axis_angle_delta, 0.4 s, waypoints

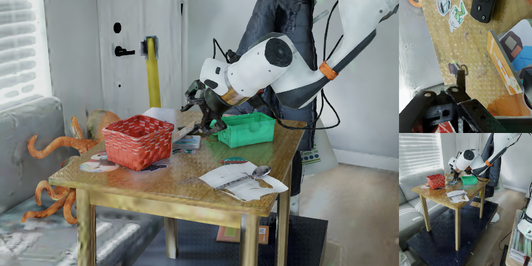R 699 -16 74, 69 -37 -62, -55 29 -79, 58. Camera 300 1217 486, 27 -90 -33, -96 -29 0

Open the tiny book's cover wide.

position: 4.4 -0.7 0.8; rotation: 0.30 0.65 0.70 11.9; gripper: 5.8
